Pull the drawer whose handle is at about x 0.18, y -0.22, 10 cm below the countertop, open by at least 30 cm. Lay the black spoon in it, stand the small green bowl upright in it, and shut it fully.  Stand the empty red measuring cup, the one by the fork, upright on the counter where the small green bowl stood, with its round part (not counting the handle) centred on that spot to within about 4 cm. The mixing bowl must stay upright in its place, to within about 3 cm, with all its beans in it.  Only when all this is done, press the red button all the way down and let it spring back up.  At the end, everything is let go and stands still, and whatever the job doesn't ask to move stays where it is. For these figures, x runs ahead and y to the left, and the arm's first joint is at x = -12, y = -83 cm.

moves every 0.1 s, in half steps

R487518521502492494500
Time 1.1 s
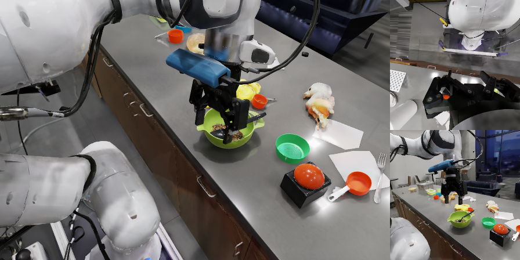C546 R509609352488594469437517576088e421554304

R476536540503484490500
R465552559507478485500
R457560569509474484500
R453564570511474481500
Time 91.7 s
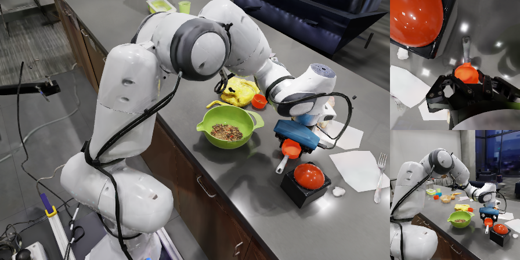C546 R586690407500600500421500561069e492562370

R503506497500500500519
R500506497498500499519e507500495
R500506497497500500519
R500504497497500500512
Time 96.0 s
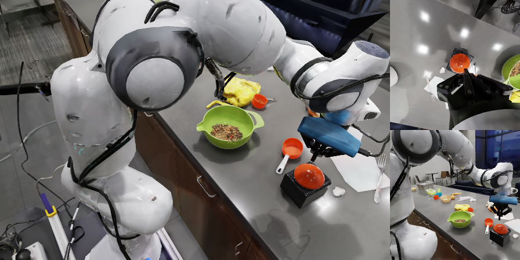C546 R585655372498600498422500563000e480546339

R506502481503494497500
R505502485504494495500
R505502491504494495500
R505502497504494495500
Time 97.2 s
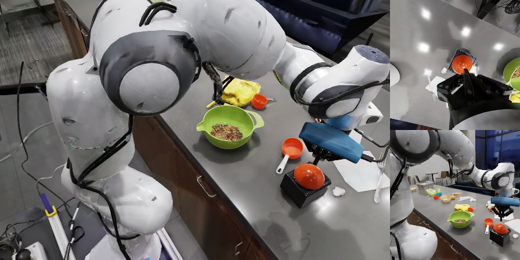C546 R586655369501600500421501561000e479545337

hold
hold
hold
hold
R501520498
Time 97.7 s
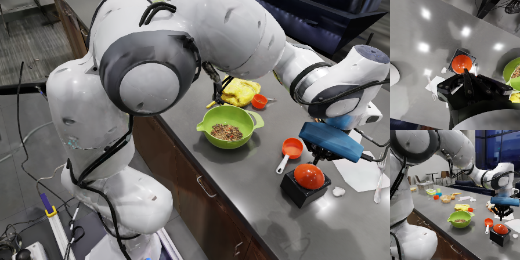C546 R586656370501600500421501561000e479545337

R503536500
R504548498
R506540500
R509540502
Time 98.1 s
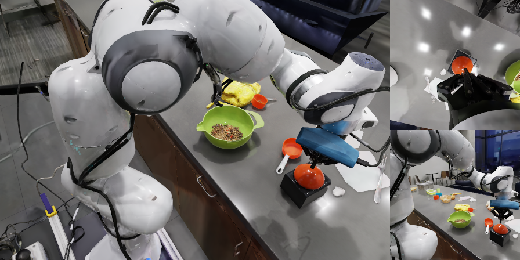C546 R585660369501600499421501561000e480545338

R510536503
R510534503
R509532502
R509532502
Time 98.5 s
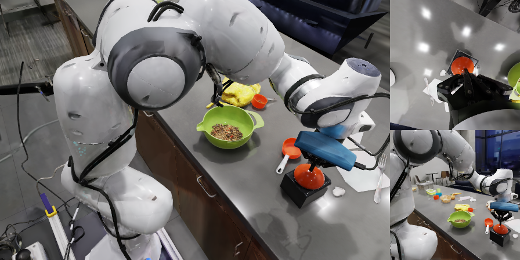C546 R585663369501600499421502561000e481546340

R509532502
R510532501
R510528501
R510522501
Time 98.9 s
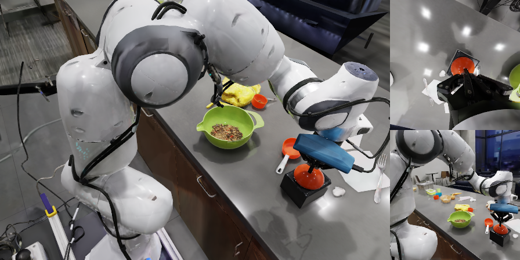C546 R586665369501600499420502561000e481546341

R510520501
R508518499
R508518499
R508516499
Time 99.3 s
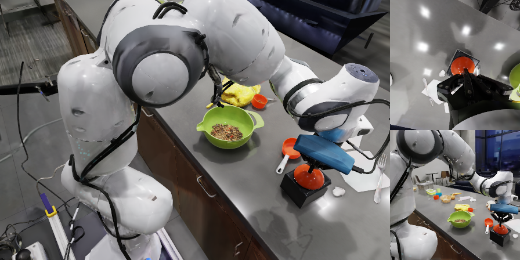C546 R586666370501600501421501561000e482547341

R507516498
R507516498
R507516498
R507516498
R507516498
R507516498
R507516498
R507516498
R507516498
R507472498
R507428498
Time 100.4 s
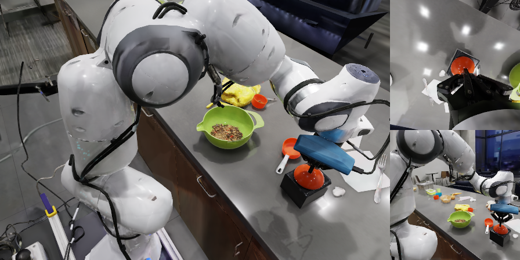C546 R586665370501600501421501561000e481546341

R507384498497500503540
R501348496497502503540
R495368496497502503540
R491400495499504502540
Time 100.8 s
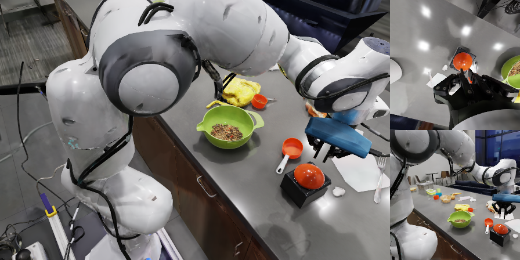C546 R588649370501600501420500560027e479545336

R487444494497504503540
R487472494495504503540
R490484494493504502540
R491486495493504502538
